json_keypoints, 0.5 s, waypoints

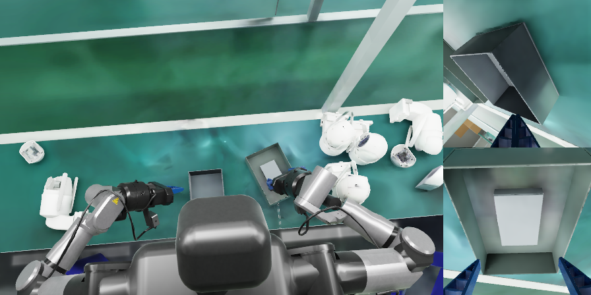R 321 -239 104, 39 15 -91, -35 94 0, 74. L 303 103 96, 17 -70 -69, 43 69 -58, 0. Camera 20 -33 1331, 32 -1 -95, -8 -100 -1
{"right": {"points": [273.8, -256.6, 212.5, 337.7, -282.8, 103.7, 304.6, -195.1, 103.6]}, "left": {"points": [281.6, 186.7, 179.0, 306.9, 109.5, 90.1, 298.2, 95.8, 101.8]}}

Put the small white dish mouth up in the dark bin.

{"right": {"points": [275.0, -255.9, 160.4, 338.9, -282.1, 51.7, 305.7, -194.3, 51.5]}, "left": {"points": [283.4, 183.3, 182.1, 313.8, 115.6, 84.3, 292.4, 80.3, 115.9]}}
